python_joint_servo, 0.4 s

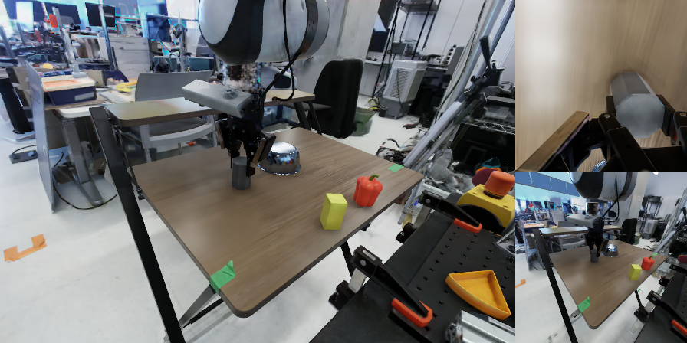R joints 28 44 -16 -101 17 143 80, 641 140 30, 1 -1 -100, 98 21 0, 42. Camera 256 427 282, 67 -57 -48, -62 -78 8
arm.servo_j([0.486, 0.775, -0.288, -1.760, 0.294, 2.496, 1.404])
arm.gripper.move(0.042)

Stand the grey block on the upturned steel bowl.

arm.servo_j([0.445, 0.626, -0.343, -1.772, 0.255, 2.345, 1.291])
arm.gripper.move(0.001)
